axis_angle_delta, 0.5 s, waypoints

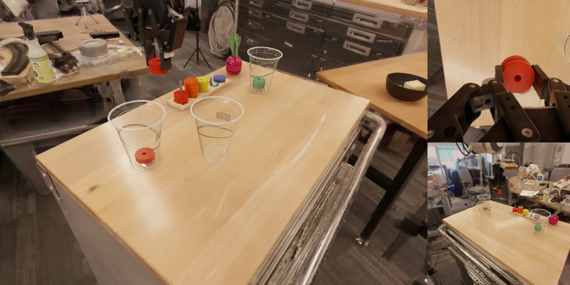R 729 144 157, -2 0 -100, -100 -6 2, 37. Camera 341 455 348, 49 -62 -62, -77 -64 4

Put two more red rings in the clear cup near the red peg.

position: -5.1 9.6 0.3; rotation: -0.06 -0.78 -0.63 1.4; gripper: 0.0
